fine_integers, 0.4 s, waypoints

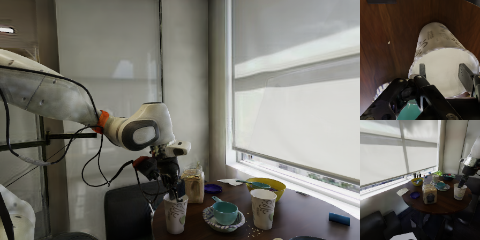R 449 65 106, 23 1 -97, -8 100 0, 50. Camera 168 -555 424, 43 90 -6, 90 -43 -1
44885,6516,10586,-1131,29066,77,5014

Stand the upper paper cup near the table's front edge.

45674,7123,10621,-981,28764,240,4438
